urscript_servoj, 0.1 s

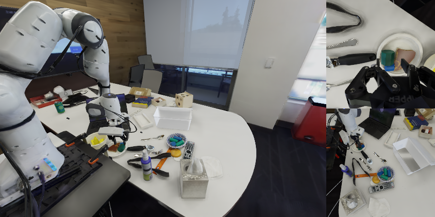R joints -14 42 18 -146 61 194 -88, 351 -30 61, -1 1 -100, -45 90 1, 60. Camera -55 -627 654, 75 47 -46, 52 -85 -2
servoj([-0.2391, 0.7347, 0.3179, -2.5410, 1.0678, 3.3823, -1.5366])
rq_move(81)

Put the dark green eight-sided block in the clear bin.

servoj([-0.2841, 0.7999, 0.3465, -2.5109, 1.0317, 3.4323, -1.5455])
rq_move(79)
